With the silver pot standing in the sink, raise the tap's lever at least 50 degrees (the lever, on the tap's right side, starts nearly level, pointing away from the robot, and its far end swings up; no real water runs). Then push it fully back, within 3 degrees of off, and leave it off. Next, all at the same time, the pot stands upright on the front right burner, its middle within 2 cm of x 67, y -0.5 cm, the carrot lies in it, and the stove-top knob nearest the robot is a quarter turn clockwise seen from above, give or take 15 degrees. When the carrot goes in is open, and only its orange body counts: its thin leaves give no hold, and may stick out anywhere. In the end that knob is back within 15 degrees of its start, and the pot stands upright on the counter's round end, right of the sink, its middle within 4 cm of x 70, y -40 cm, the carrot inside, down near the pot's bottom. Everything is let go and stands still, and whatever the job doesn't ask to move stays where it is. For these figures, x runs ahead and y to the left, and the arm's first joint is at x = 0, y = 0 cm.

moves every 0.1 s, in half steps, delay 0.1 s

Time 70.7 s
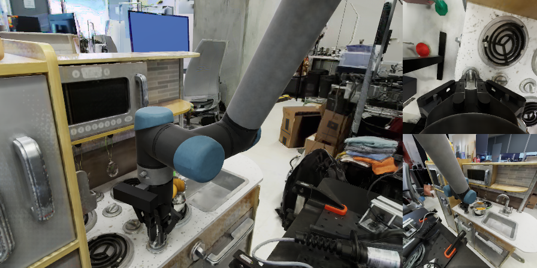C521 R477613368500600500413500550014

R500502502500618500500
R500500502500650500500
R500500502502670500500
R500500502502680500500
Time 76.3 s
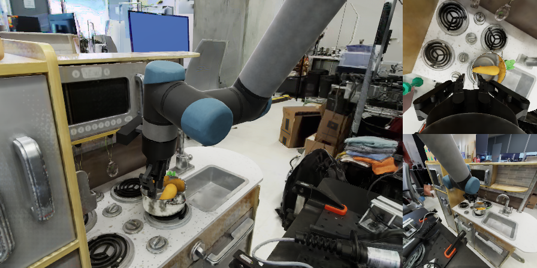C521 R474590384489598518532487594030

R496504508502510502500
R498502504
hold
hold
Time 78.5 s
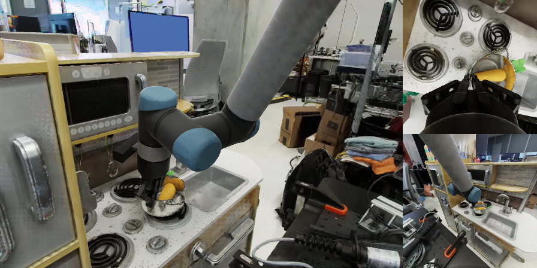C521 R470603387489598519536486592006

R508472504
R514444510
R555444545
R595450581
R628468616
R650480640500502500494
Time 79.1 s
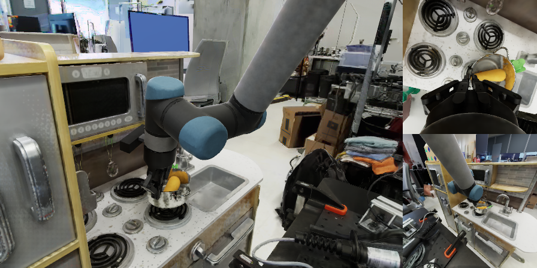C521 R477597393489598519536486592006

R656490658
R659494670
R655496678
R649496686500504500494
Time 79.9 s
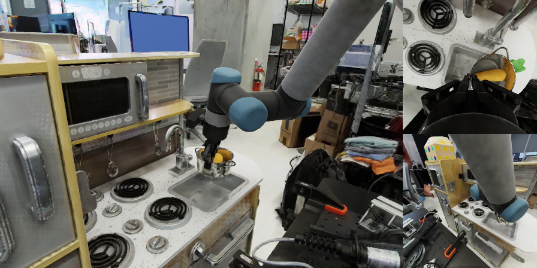C521 R512597435490598519538486592006

R637510684500502500494
R631518676
R600542633
R569562593
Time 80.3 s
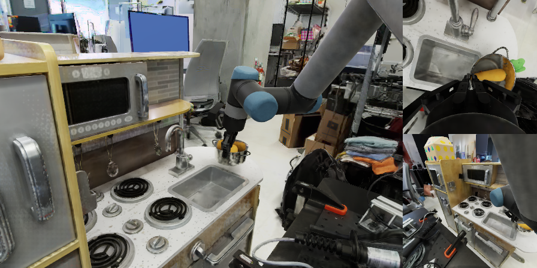C521 R528598457490598519538486591006

R541562553
R522556528
R512540514500502502524
R506526508500502502524
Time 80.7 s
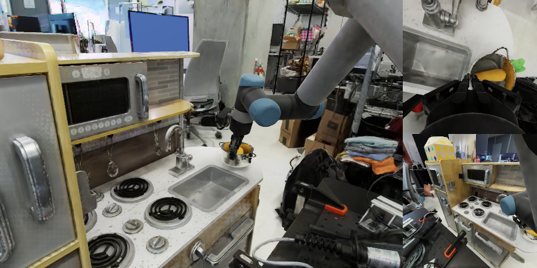C521 R533605463490598519539486591006

R504516504500502502524
R504508504500500500524
R502504502500500500515
hold
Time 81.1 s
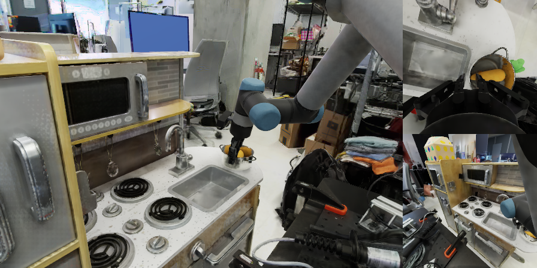C521 R533607463489598519539486591030

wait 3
R506472496
R508444490
R504406476500500500540
R497376464500500500540
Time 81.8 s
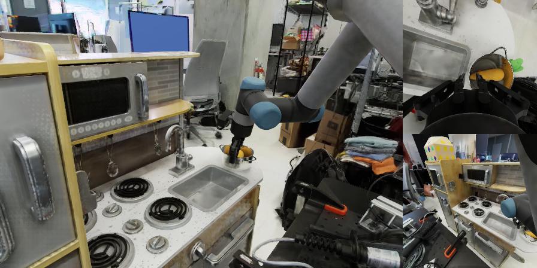C521 R534604463489598519539487591030

R487364454502500500540
R479362446502500500540
R479396456500500500540
R484428468500500500530
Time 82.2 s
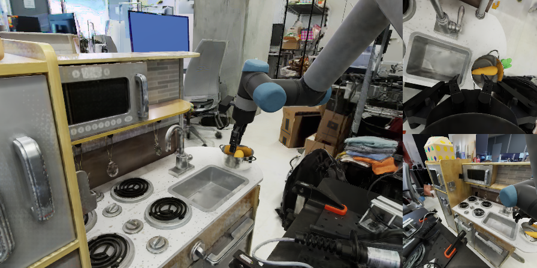C521 R533589458489598519539486591068

R490458480500500500516
R494476488500500500515
R496486492500500500506
R496490494
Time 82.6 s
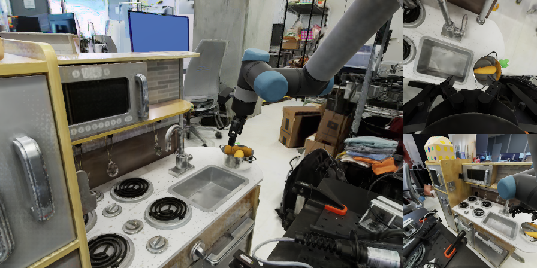C521 R532584456489598519539486591085

R496494496
R496496498
hold
hold
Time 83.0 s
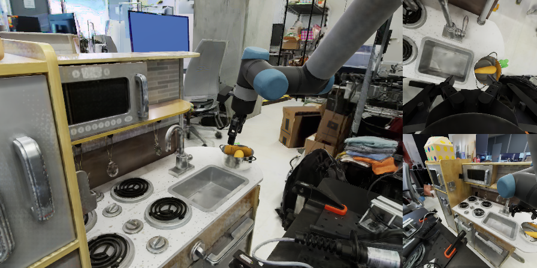C521 R531583455489598519539486591084

hold
hold
hold
hold
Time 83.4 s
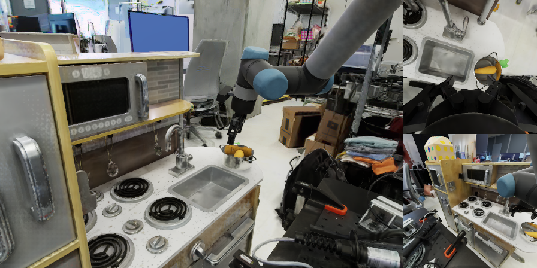C521 R531583455489598519539486591084

hold
hold
hold
hold
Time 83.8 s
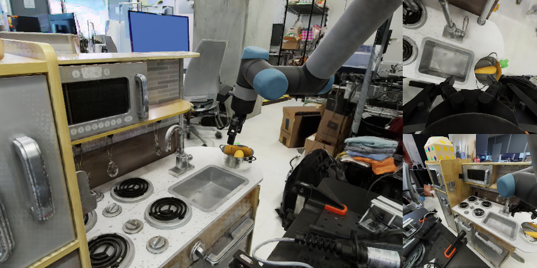C521 R531583455489598519539486591084

hold
hold
hold
hold
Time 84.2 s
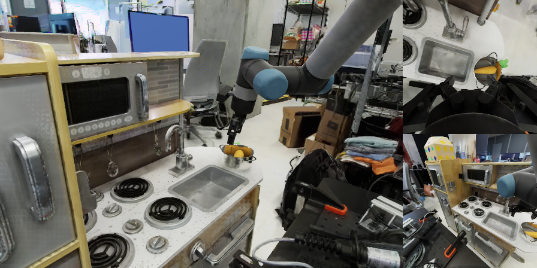C521 R531583455489598519539486591084

done
